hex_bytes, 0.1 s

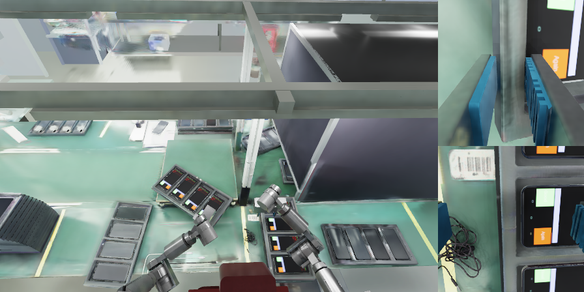R 262 1081 556, 6 99 16, 100 -6 -1, 74. L -50 1099 512, 2 92 39, 53 -34 78, 17. Camera 1220, 1 72 69, 100 -2 0

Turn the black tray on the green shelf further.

8008008008008008000047DC8368128188267ABFFF
